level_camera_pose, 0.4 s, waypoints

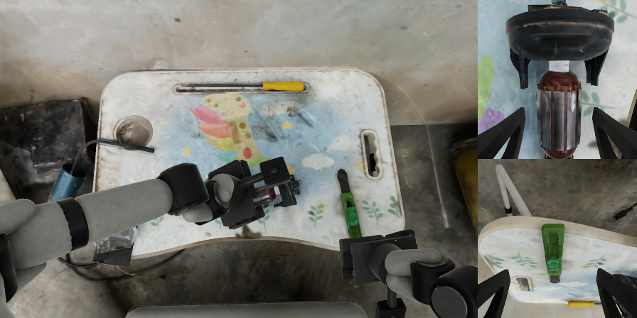R 237 837 158, -7 89 45, -99 0 -14, 78. L 41 870 250, 47 87 14, 29 -1 -96, 61. Camera 894, 2 94 35, 100 -2 0
R559709289493589545401500486078 L510718312547587514529499404061

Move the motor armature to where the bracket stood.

R559709290494589545401500485080 L510717313548587515529500404003
